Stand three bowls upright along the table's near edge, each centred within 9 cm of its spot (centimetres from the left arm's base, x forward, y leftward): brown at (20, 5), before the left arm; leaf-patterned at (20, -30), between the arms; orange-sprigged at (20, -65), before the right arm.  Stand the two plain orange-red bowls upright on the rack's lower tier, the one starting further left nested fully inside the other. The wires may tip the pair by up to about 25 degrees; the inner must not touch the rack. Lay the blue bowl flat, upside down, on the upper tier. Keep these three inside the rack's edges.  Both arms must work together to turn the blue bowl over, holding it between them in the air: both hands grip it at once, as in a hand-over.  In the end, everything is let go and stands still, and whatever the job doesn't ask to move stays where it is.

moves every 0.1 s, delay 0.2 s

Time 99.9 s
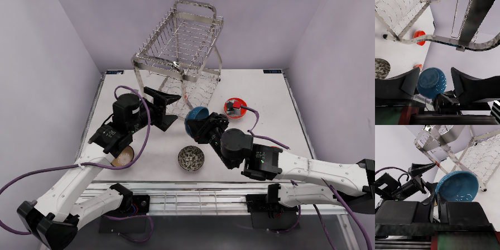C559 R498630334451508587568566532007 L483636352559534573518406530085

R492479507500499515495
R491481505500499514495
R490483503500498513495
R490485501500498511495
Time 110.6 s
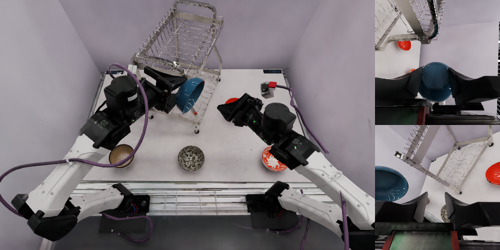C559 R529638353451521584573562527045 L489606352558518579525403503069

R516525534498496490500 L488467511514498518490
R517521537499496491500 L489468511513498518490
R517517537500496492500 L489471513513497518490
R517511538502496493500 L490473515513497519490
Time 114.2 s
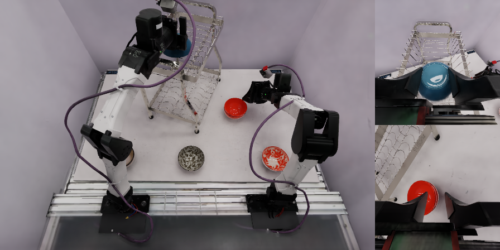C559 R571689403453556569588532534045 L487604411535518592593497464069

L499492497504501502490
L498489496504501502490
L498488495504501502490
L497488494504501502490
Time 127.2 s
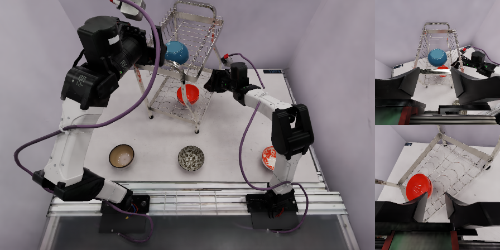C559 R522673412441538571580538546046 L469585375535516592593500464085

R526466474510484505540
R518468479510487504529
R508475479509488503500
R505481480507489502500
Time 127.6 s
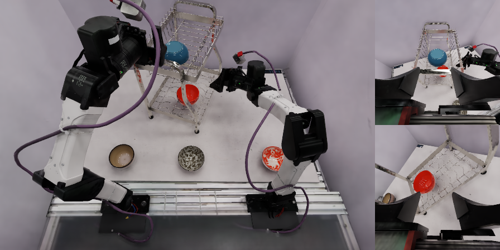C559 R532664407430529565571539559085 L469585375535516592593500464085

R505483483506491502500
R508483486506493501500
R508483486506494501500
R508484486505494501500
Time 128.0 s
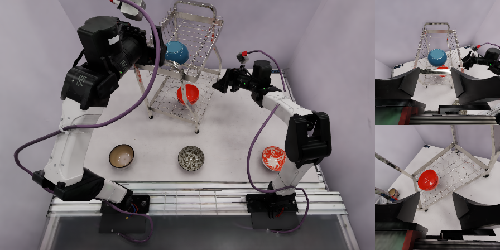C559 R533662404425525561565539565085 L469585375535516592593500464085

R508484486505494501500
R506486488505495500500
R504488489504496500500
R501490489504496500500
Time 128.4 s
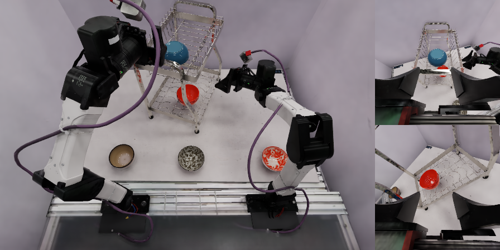C559 R535660403423523559563539567085 L469585375535516592593500464085

R501490490504497499500
R502490490504497499500
R502490491504497499500
R502491492503498500500
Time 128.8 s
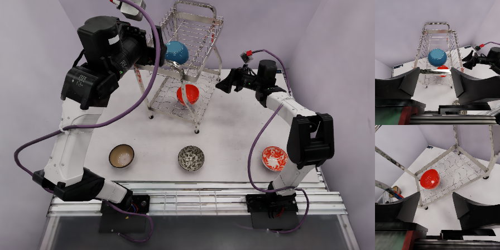C559 R534660402422523559562539568085 L469585375535516592593500464085

R501495495
R501501498
R500504500
R500504501
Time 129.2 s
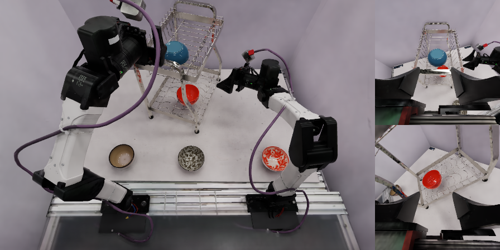C559 R535656400421520558561536571085 L469585375535516592593500464085

R500503501
R500502501
R500502501
R500502501
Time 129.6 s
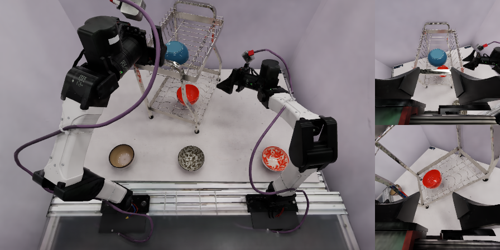C559 R535656400421520558561536571085 L469585375535516592593500464085

R500502501
R500502501
R500502501
R500502501
R500502501
R500502501
R500502501
R500502501
R500502501
R500502501
R500502501
R500502501
R500502501
R500502501
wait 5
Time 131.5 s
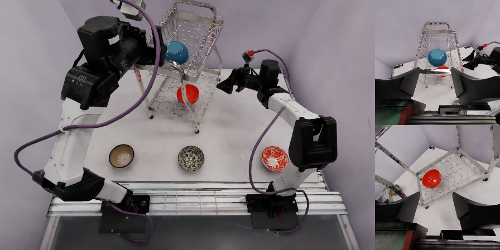C559 R535657400421521558561536570085 L469585375535516592593500464085

hold
hold
hold
hold
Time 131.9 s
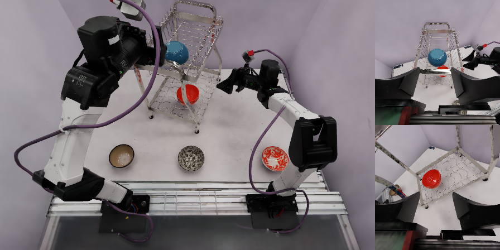C559 R535657400421521558561536570085 L469585375535516592593500464085

done
